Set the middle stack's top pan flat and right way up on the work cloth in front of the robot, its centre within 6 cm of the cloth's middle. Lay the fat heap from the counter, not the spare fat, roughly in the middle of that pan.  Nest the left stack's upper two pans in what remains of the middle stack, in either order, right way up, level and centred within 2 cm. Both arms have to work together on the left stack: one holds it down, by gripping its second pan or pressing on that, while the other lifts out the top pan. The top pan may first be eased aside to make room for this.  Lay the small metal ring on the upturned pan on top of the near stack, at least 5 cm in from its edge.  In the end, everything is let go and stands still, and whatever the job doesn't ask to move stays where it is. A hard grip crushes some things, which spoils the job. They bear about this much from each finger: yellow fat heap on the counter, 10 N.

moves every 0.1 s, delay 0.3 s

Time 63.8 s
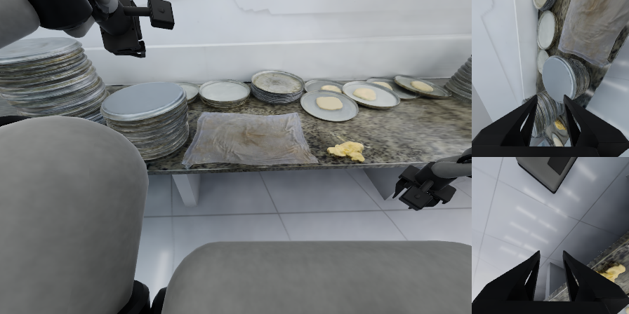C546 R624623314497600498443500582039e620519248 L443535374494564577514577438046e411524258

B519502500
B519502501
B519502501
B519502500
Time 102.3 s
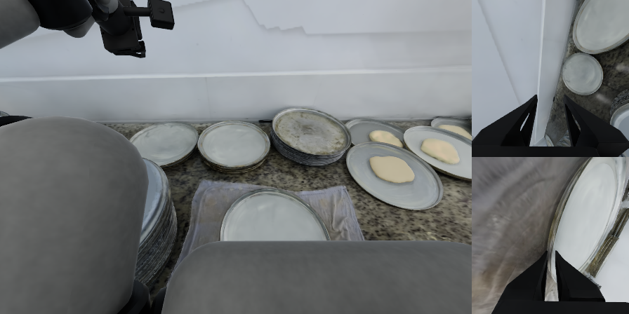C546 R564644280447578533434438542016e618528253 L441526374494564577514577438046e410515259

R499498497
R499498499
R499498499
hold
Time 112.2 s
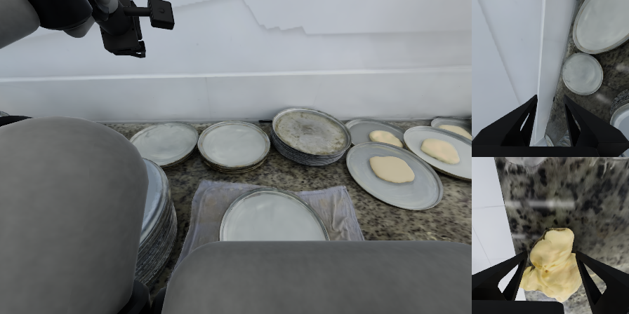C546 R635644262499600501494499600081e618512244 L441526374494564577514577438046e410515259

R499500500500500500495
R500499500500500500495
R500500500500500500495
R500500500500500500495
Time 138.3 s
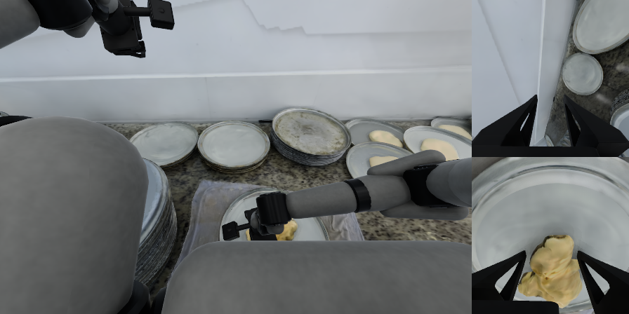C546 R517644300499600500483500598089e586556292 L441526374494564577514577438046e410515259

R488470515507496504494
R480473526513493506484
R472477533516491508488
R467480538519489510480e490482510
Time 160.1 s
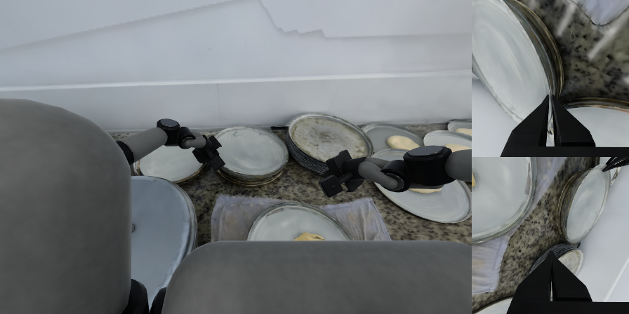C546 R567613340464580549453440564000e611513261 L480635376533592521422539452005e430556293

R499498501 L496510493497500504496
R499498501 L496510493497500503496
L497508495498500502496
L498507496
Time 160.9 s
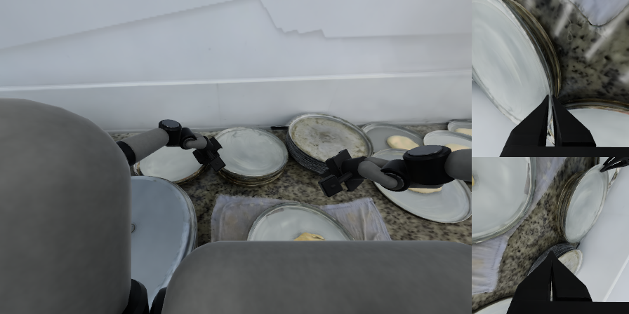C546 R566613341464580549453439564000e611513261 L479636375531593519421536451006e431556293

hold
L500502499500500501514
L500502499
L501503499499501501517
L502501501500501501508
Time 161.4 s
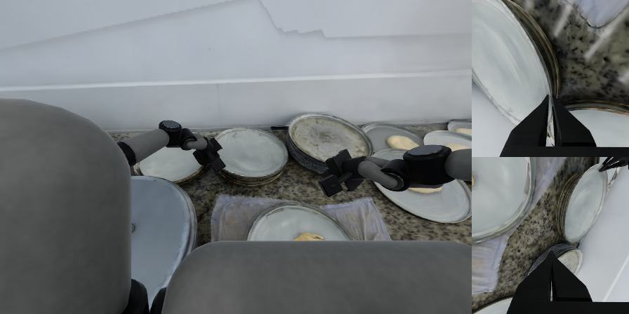C546 R566613341464579549453439564000e611513261 L479637375530594519420535451007e431557293

L500502501500500502515
L501502501500500501512
L503503502499500501507
L504504503
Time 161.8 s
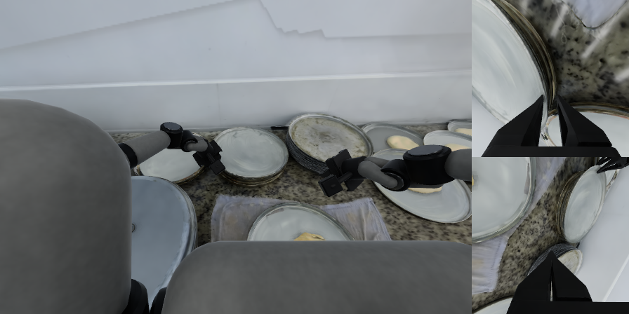C546 R566613341464579549453439564000e611513261 L478640374527595517419532450029e432557293

L503504503500500501500
L502505503500500501500
L501505502
L500504501499500501500
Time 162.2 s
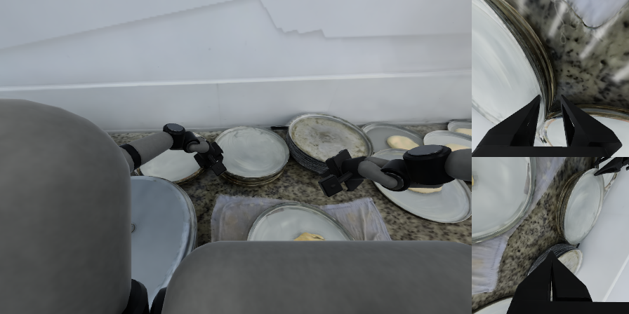C546 R566613341464579549453439564000e611513261 L479642374525595516419530450036e433558294

L500498500
L498494499
L498481499499501501500
L497469499
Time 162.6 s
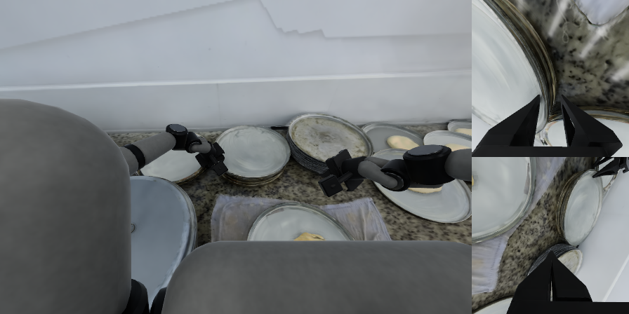C546 R566612341464579549453439564000e611513261 L480643375525596516419529450036e434559295

L487458502500499503500
L479452503500497504500
L464460500500494504506
L452470497499491504506
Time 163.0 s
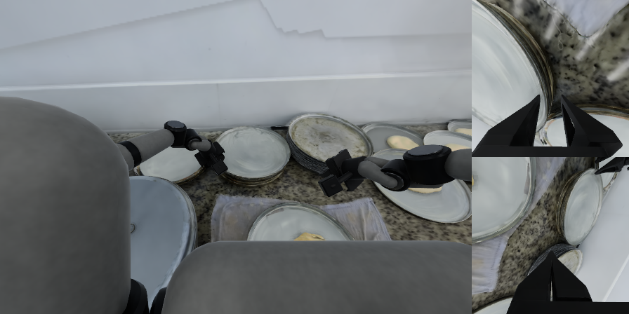C546 R566612341464579549453439564000e611513261 L478636372522597511418524449036e431554293

L437483492497487504500
L433491490497485503500
L431494490498484503500
L431495490498483503500
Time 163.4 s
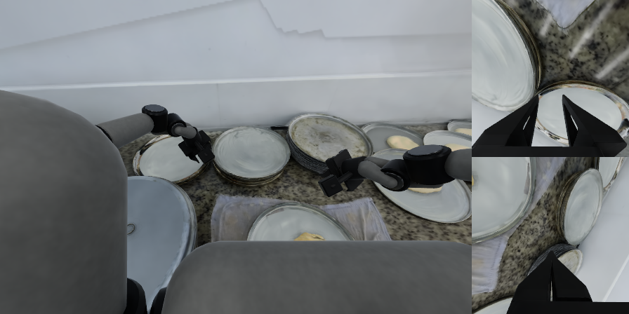C546 R566612341464579549453439564000e611513261 L460625370515598509423517439041e424545288

L429496490498482504500
L430495491498482504500
L439497494498485503500
L446502495498487502500
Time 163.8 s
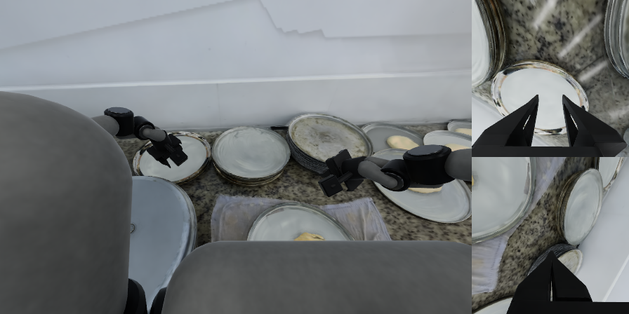C546 R566612341464579549453439564000e611513261 L432627363507600506438509422041e418540282

L467511497498492501500
L482516500498495501500
L499513504
L507509506
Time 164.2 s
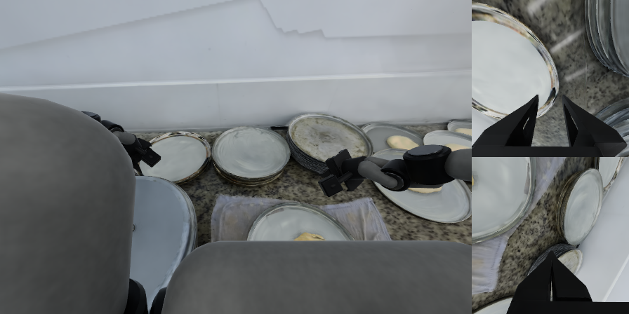C546 R566612341464579549453439564000e611513261 L410628360501600502453502412041e416540280

L505501508
L502496508
L503494508
L503494508
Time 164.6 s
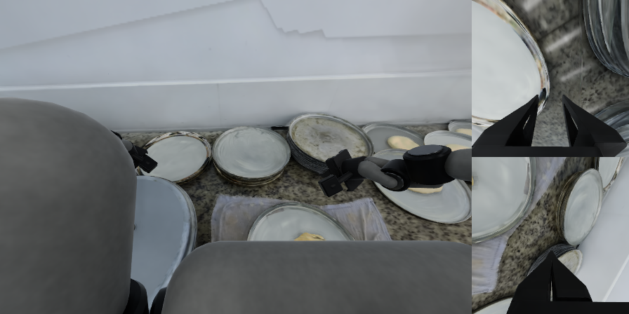C546 R566612341464579549453439564000e611513261 L407635358500600498456498410041e418544282

L503494508
L503494508
L503495506
L502497504
L501497503
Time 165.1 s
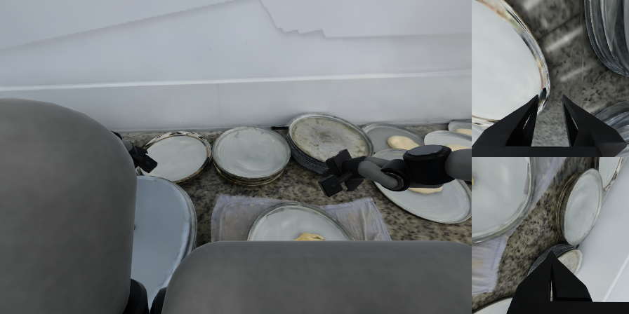C546 R566612341464579549453439564000e611513261 L407634359500600499456499410041e418544282

L501498502
hold
hold
R496503508499502499500
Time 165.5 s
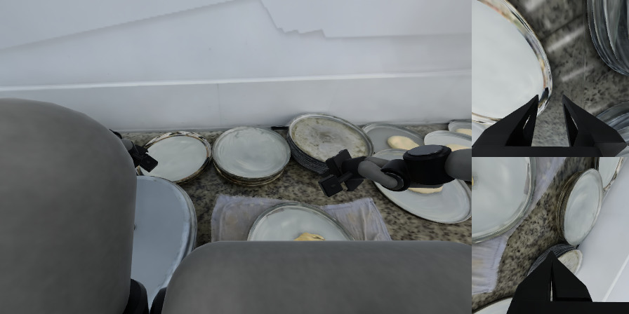C546 R566612341464579549453439564000e611513261 L407634359501600500455500410041e418544282

R492506516497503498500
R483511534494505497500
R480518544491506496500
R475522549490507495500
R471523548490507495500
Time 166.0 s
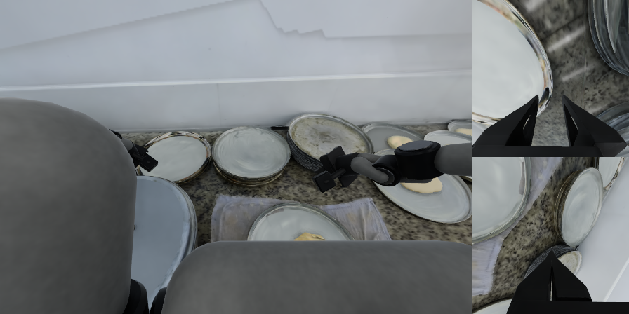C546 R562614347467582547453443567000e609516268 L407634360501600500455500410041e418544282

R470524549489507495500
R470524549489507495500
R472525545490507496500
R472526540491507497500
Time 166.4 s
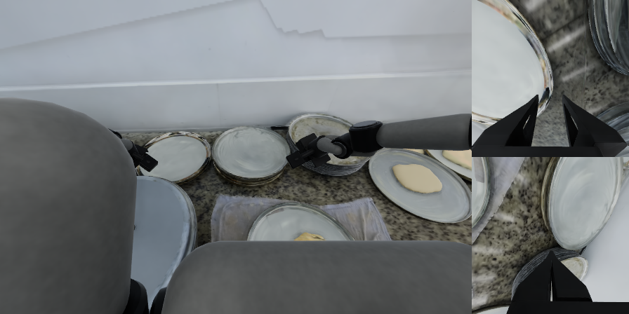C546 R553621369479590539456456578000e600526286 L407634360501600500455500410041e418544282

R480531525493504498500
R487533513496502498500
R493532501497501499500
R500529498e493522502
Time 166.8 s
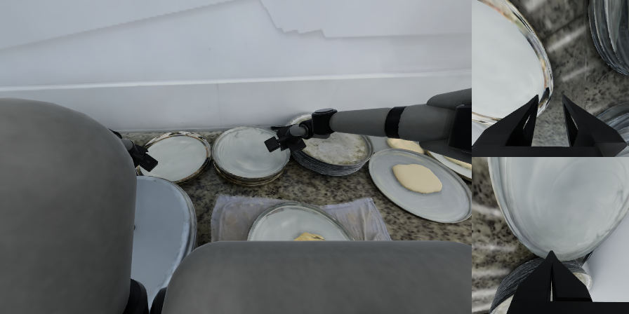C546 R546628386486594531461466586000e587537300 L407634360501600500455500410041e418544282

R500519499e497516500
R502515497
R497511496
R495508496
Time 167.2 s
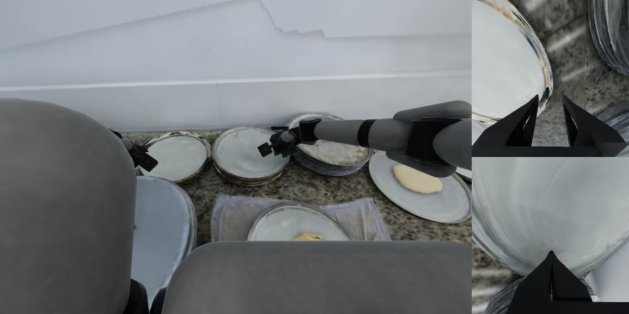C546 R544640388488595529462469587000e580546303 L407634360501600500455500410041e418544282

R496508496
R495508495
R495507496
R498507496
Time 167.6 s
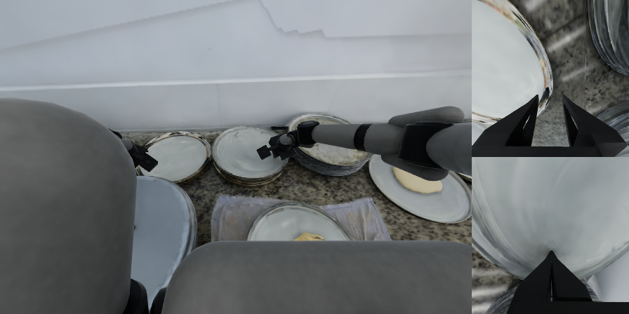C546 R542642387488595529461469587000e580547303 L407634360501600500455500410041e418544282

R499507496
R500506496
R500506496
R501506496
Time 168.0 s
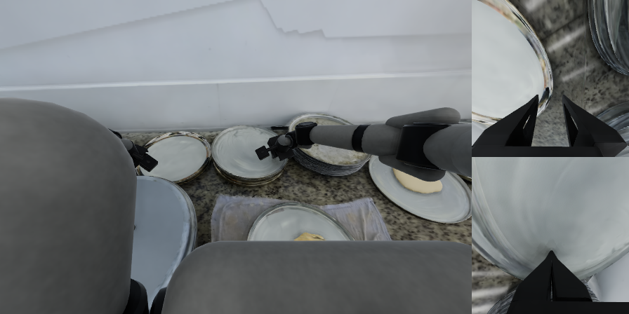C546 R541642387488595529462469587000e579548304 L407634360501600500455500410041e418544282

R501506496
R501505496
R501505496
R501505496
R501504496
R501504496
R501500496
R502496497
R502484498
R501473499
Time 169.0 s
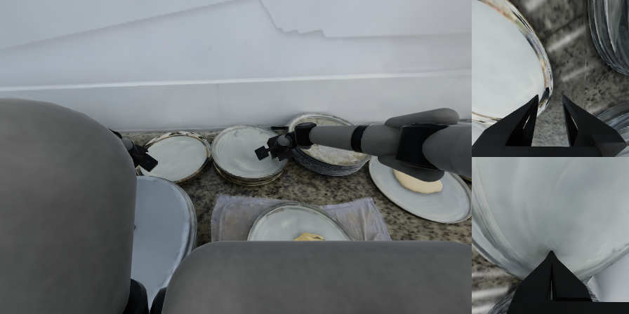C546 R540642387488595529462468587000e579548303 L407634360501600500455500410041e418544282

R507465495502499501500
R512462491504498502500
R524468475507497504500
R531470466509497505500
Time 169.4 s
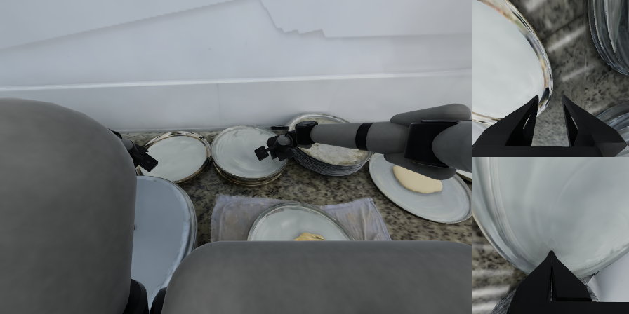C546 R539636384487595528460469586000e584543301 L407634360501600500455500410041e418544282

R536473458509496505500
R536471459510496505500
R533468460511495505500
R532469461511494504500
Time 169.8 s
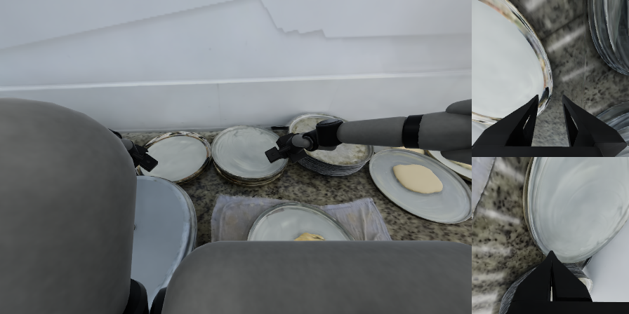C546 R548627368479591535456459580000e598531290 L407634360501600500455500410041e418544282

R530471462510494504500
R529472463510495505500
R521476475508497504500
R516483485505499502500
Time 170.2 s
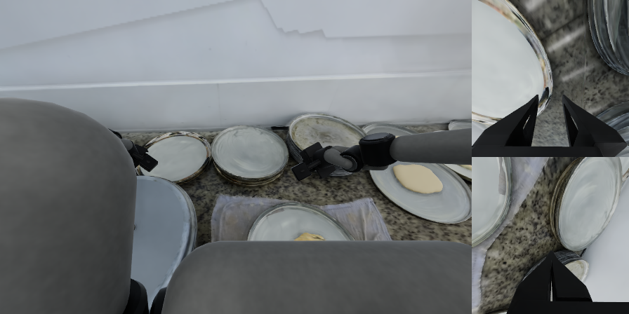C546 R557619352470585543453447571000e608521274 L407634360501600500455500410041e418544282

R506488496504499501500
R499491501
R498494503
R498494503
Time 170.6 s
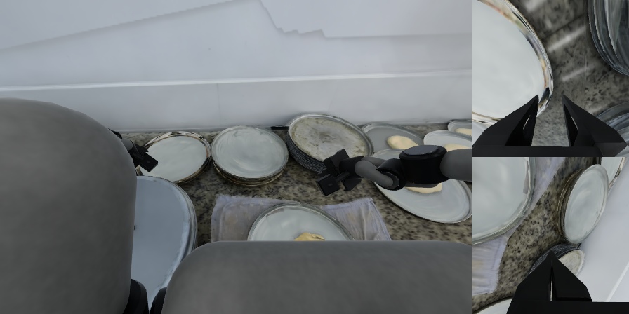C546 R566613341465580549453440565000e612515261 L407634360501600500455500410041e418544282

R498494503
R498494503
R499495503
R500497502
R499498501
